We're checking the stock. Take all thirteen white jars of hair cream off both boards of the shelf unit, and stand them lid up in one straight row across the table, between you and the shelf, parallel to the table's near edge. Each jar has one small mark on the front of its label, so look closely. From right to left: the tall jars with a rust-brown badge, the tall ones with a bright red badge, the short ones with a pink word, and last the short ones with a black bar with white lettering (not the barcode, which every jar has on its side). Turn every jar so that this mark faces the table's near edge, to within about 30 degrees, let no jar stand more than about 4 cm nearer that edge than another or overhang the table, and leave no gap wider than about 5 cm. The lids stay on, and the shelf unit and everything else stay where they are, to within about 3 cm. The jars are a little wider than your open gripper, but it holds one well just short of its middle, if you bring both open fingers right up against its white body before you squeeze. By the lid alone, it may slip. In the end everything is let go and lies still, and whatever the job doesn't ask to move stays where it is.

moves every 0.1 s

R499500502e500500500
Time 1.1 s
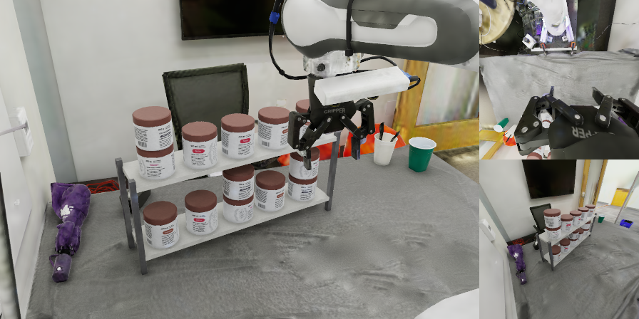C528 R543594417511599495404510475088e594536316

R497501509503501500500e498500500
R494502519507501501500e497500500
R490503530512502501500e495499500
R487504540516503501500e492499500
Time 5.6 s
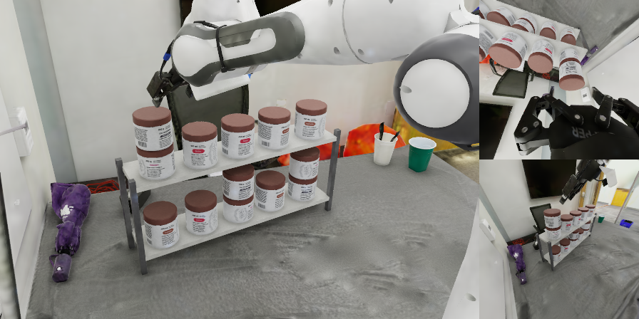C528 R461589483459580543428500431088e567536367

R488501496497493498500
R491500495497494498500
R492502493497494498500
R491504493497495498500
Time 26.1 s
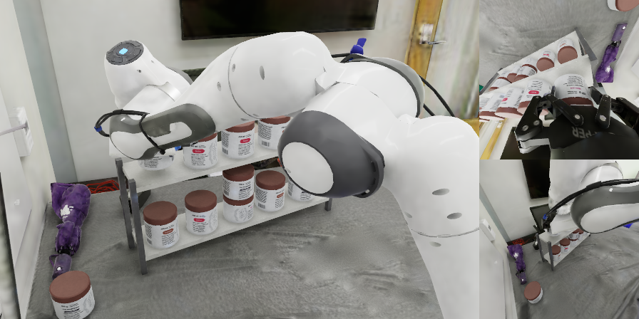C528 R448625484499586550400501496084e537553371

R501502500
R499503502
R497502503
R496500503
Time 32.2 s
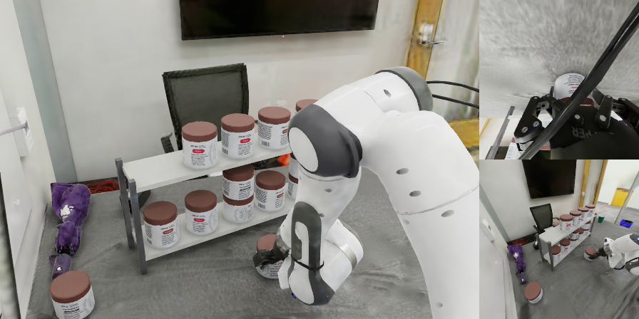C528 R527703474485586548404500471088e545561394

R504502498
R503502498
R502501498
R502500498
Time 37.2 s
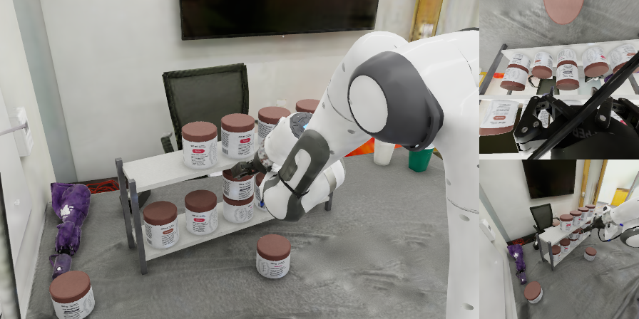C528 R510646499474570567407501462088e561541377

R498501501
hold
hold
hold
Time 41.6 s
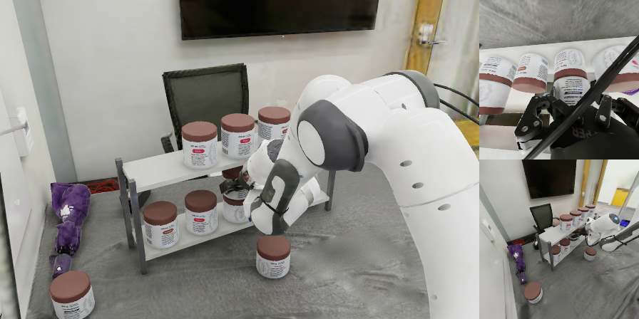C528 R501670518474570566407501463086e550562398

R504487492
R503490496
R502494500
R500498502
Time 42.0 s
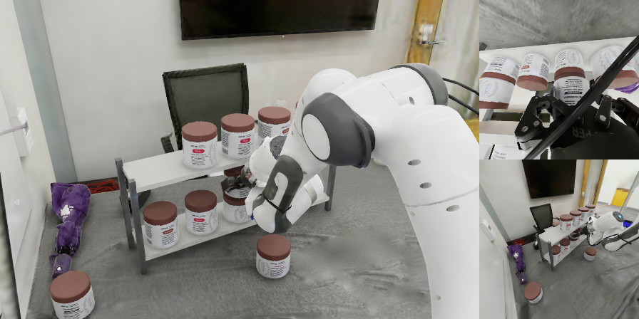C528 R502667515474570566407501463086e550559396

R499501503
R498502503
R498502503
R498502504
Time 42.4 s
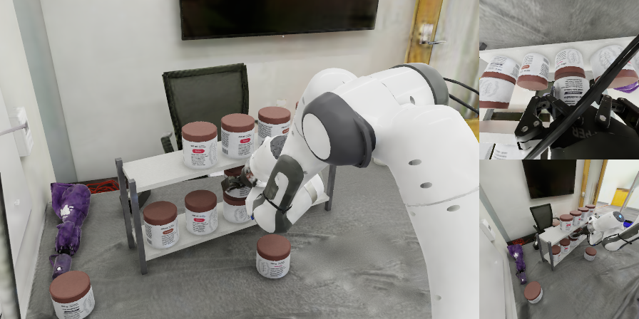C528 R502666515474570567407500463086e551559396

R498502503
R498502503
R498502503
R498502503
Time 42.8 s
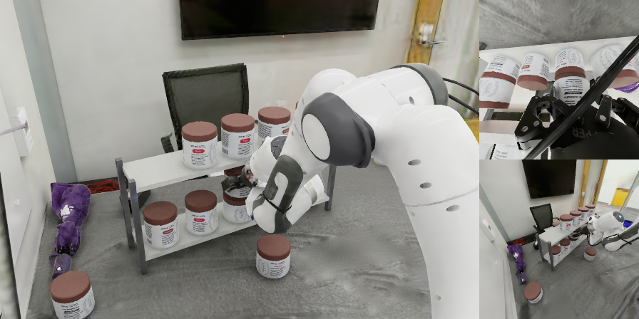C528 R503667516474570567407501463086e550559396

R498502503
R498501503
R498500503
R498499503
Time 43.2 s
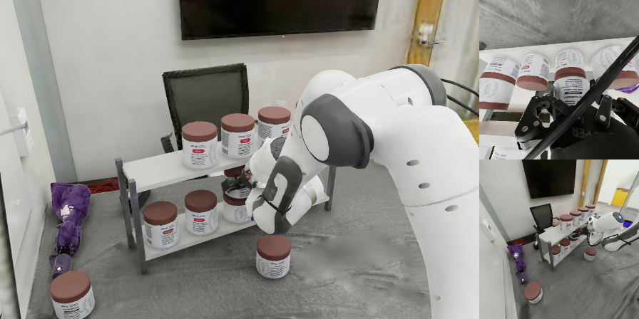C528 R502667516474569567407501463086e550560396

R498499502
hold
hold
hold
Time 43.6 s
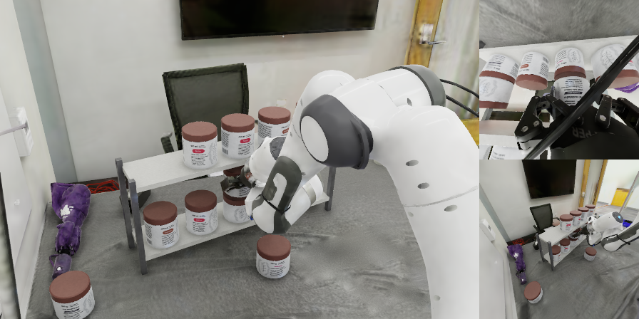C528 R502667516473569567407501463086e550560396

hold
R505500485
R509500471
R513500460
R514499448
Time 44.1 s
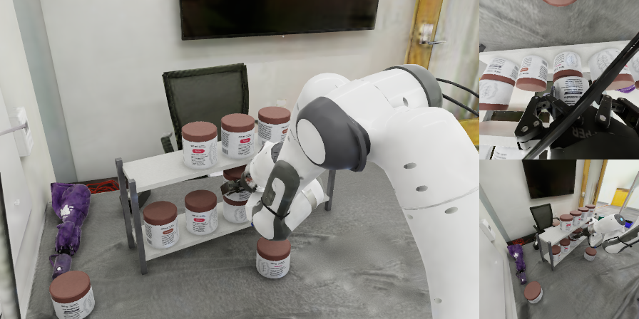C528 R502668512473568568407501462086e548559394

R515496442
R515493441
R508493440
R502493440498501500490
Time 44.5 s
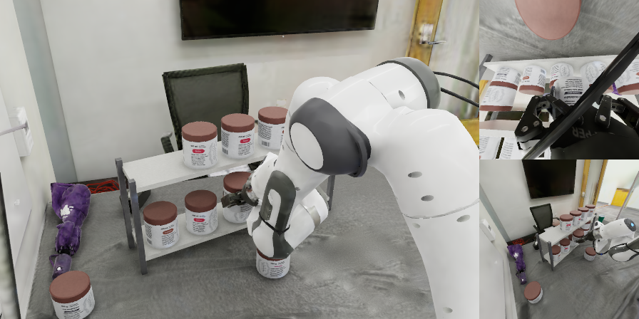C528 R503669499473568568407501462086e544556386

R498494444
R489494448
R482495453498502500490
R480495459
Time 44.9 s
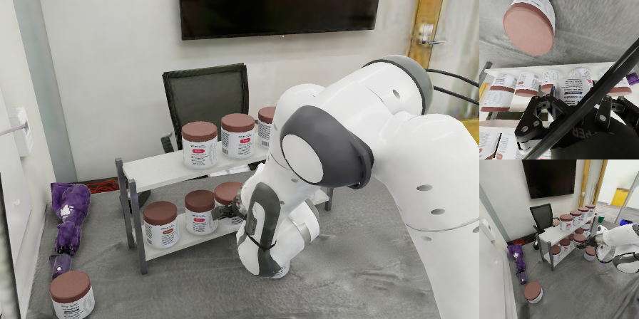C528 R496669486474569568407500463086e539554377

R476496463
R474498467
R476500472498502499490
R475502474499503498490
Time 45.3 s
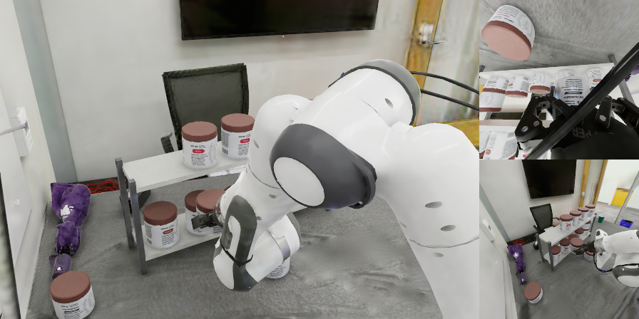C528 R485669475473569567407499464086e534554367

R473503476499503498490
R472503479500502498490
R468502481
R467502483500502498490
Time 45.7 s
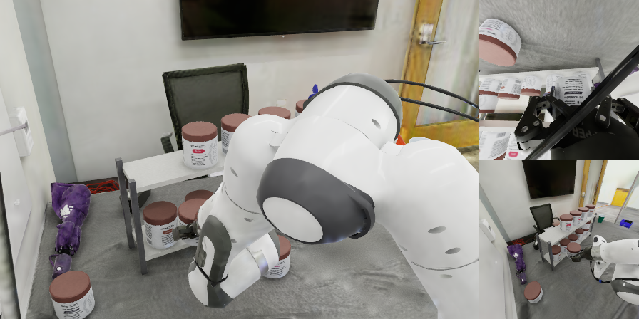C528 R474671466474569567407499464086e528557357

R469501485500503499490
R467500485500504499490
R466501484501504500490
R467501485501504500490
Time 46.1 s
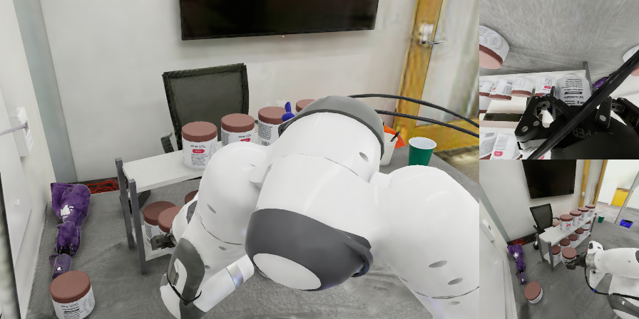C528 R463672458475570567406500465086e523561346

R466501485501504500490
R465501486501505500490
R467500488501505500490
R466499488501505501490
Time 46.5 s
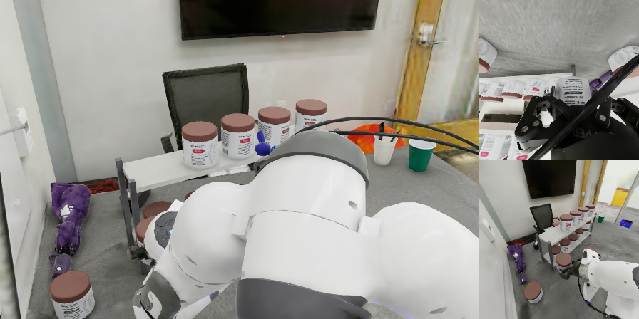C528 R451673451476571567406500465086e518568335

R465499487502505501490
R467499489502505500490
R466503490502505500490
R466507492502505500490
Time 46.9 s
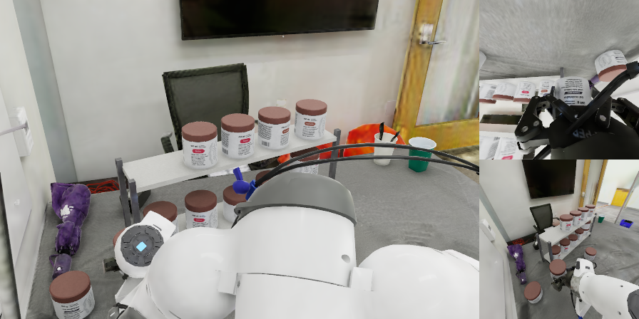C528 R440676443476571566406500466086e515576327

R468509495502505501490
R472518501502505501490
R475525506502505501490
R479528510502505500490
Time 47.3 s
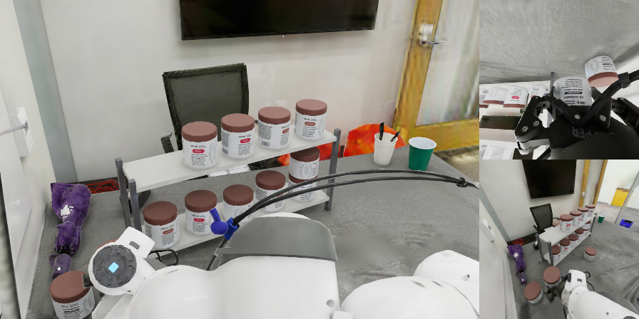C528 R430682439477571567406501467086e512587323

R485534515502505500490
R489539520502504501490
R492540523501504501490
R495540524500504502490
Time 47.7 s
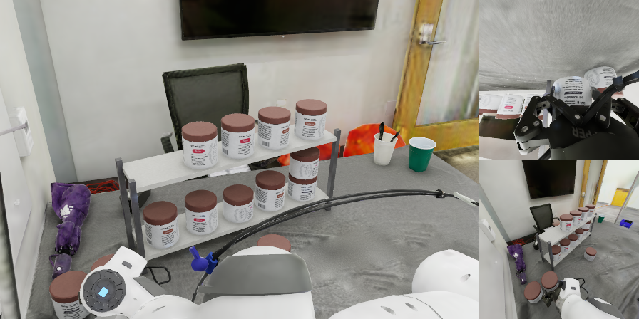C528 R427695440479570568405502468086e509598325

R496537524500504502490
R496529520501503503490
R496522517501503503490
R496513513501502503490
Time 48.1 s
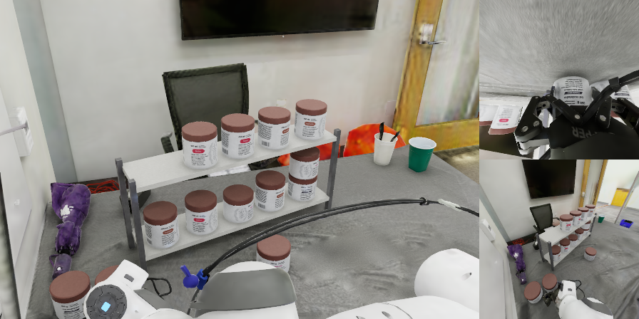C528 R427705442480570568405503469086e507606328

R497507511501502503490
R499503510500502502490
R502503510500503502490
R503503510500503501490
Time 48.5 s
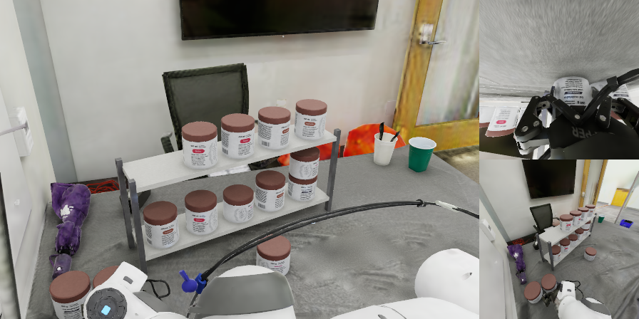C528 R425706443478569569405501469086e507608329

R503503510
R504503510500503501514
R504503510
R504502509
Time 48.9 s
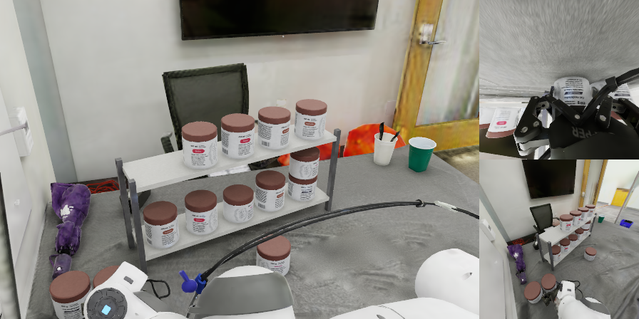C528 R425707444478569569405500470088e507609329

R504502507
R504501504
R504500502
R503500501
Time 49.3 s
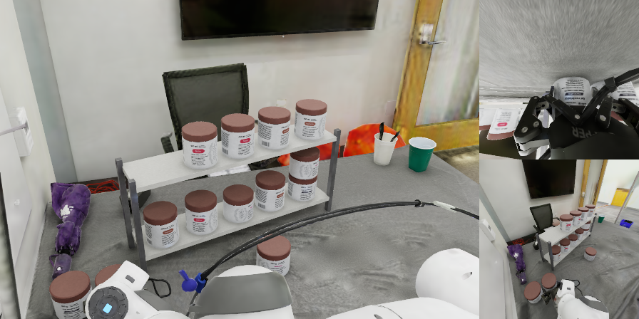C528 R425707445479569569404499471088e506610330

R503500500
R503500500
R503500500
R504496495
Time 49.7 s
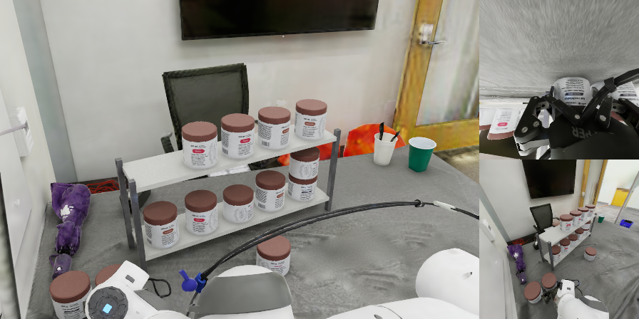C528 R425707445479569569404500471088e506610330

R505492491
R507483484
R508475478
R510459473
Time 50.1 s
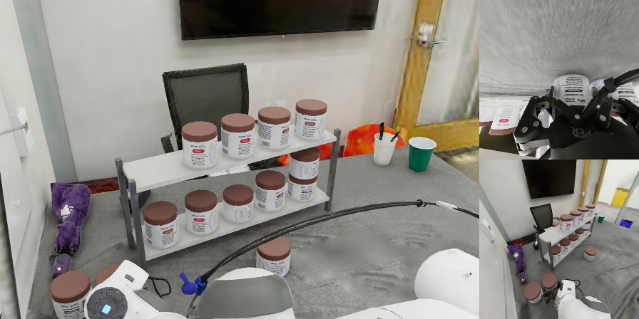C528 R425704444479568571404501471088e507608328

R511448469
R512440468497500499500
R514438468496500499500
R516439468495500499500
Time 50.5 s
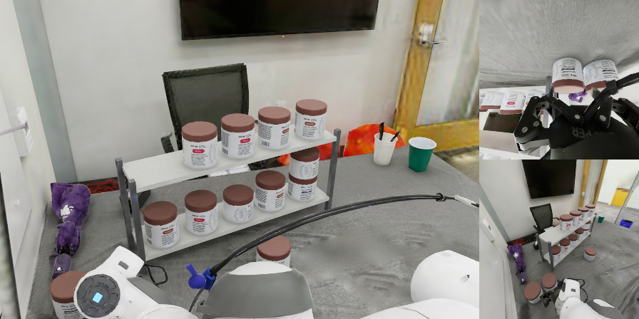C528 R425688439479566572404500472088e510598320

R517441469495500498500
R516459474495499498500
R514478478496498498500
R512493483496498498500
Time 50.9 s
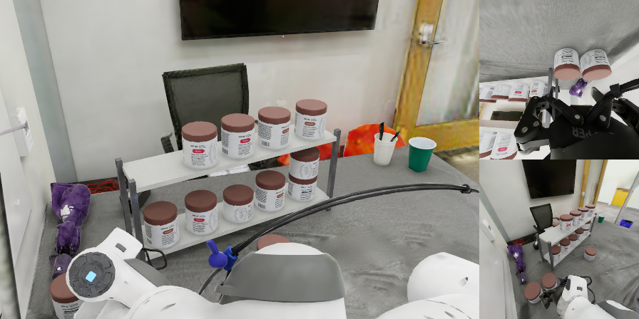C528 R427675435480567571404499473088e514589316

R510499487497497498500
R507499489497497498500
R504498489497497498500
R502498488497497499500
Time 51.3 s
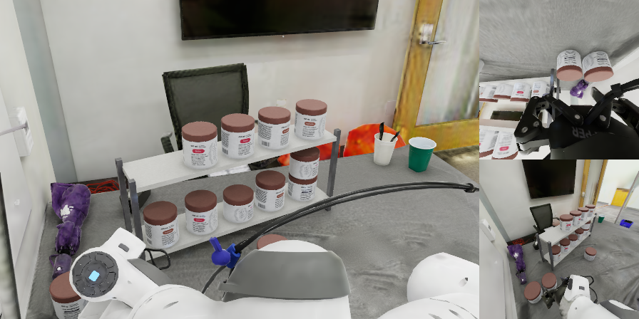C528 R429675434480568571404501473088e515587315

R500498490497498500500
R500500493
R500500497
hold
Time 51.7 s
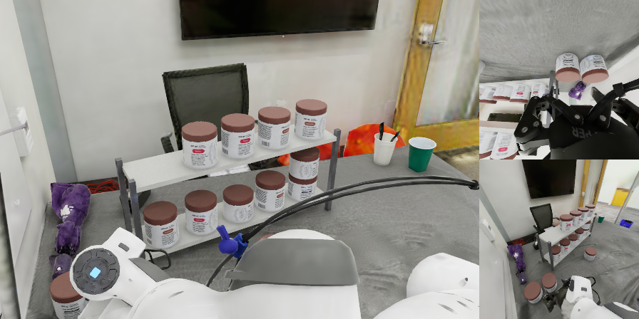C528 R430675431480570568404500471088e516584315

R499501502
R499501503
R498501503
R498501503
R498500503
R498500503
R498500503
R499501503
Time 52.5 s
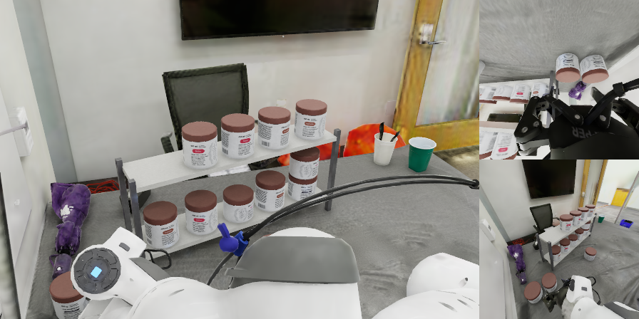C528 R430675432479570568404500471088e516584315

R499501503
R498501502
R498501501
R498500501
R498500501
R501502504e498502502
R509505515499500498500e496497512
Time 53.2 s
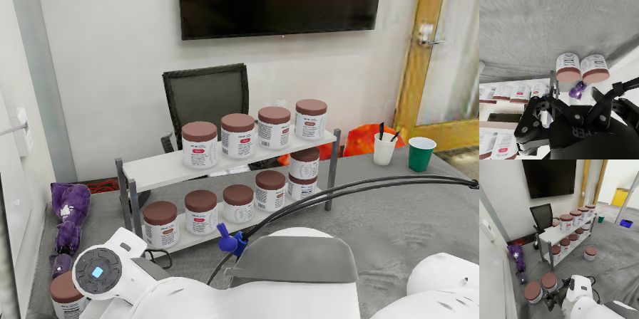C528 R430675432480570569404500471088e516584316

R522510530496501496500e495489528
R537513546493501494500e494478546
R549513558489500493500e498466563
R557508562486499494500e506454577
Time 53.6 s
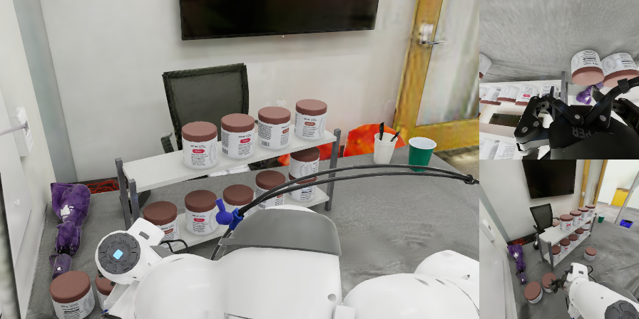C528 R442681448486573567404506473088e513582327

R561499562484498496500e517444585
R561489557484496499500e529437586
R560479551486494501500e541435582
R558470545489493503500e551436574
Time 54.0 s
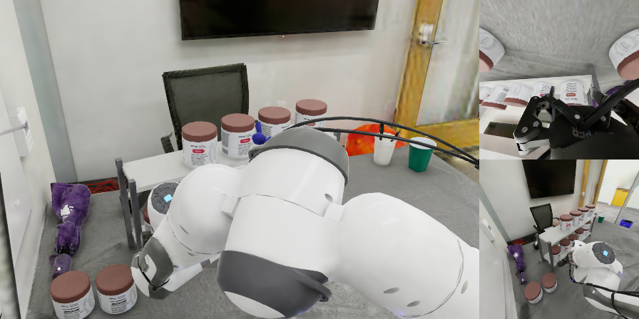C528 R460680472488580559404506472088e517571352

R555464539491492504500e557440562
R551461531494491504500e559446549
R545461523496492503500e556453536
R537467512498493503500e548462523
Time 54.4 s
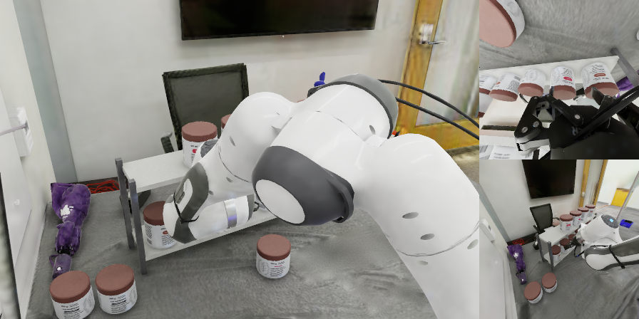C528 R476668489482581556405502467088e530558369

R525479500498494501500e535472511
R514492489497495500500e522481503
R506502482497496499500
R503507481497497499500
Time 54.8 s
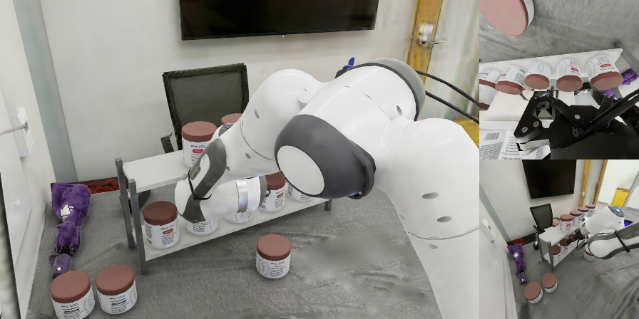C528 R480662492479580556406500465088e536554373

R503509482497497499500
R505508484497498498500
R507507486497498498500
R506505488
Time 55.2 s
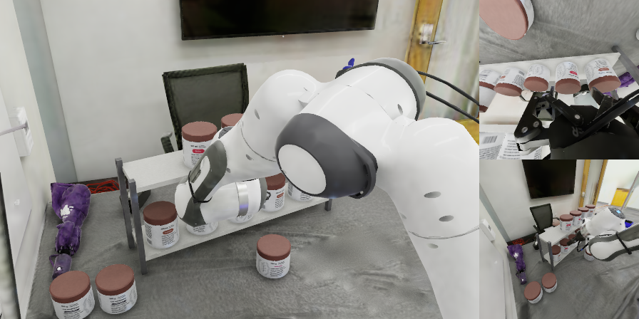C528 R480664490479581555407500463088e537553373

R504503490
R501501493
R500500497
hold
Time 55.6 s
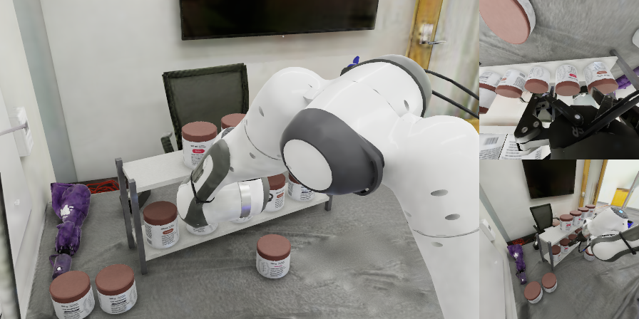C528 R481664488479582553407500463088e538552372

hold
hold
hold
R497514507500501500492
